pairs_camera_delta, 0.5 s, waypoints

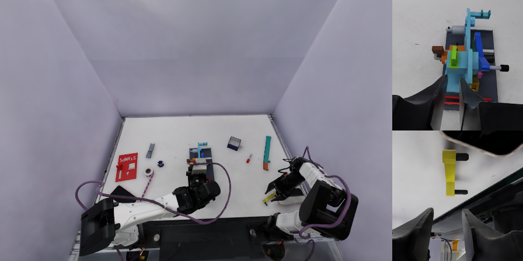R 376 330 778, -24 70 67, 49 68 -54, 37. L 0 184 732, -4 -59 81, 100 -3 3, 18. Camera 878, 0 -62 -79

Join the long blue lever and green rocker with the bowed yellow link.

R: position x=+0 y=+18 z=+25 rotation rx=+2.2 ry=+0.7 rz=-1.2 grip=-1 | L: position x=+0 y=+0 z=+0 rotation rx=+0.0 ry=+0.0 rz=-0.1 grip=+1
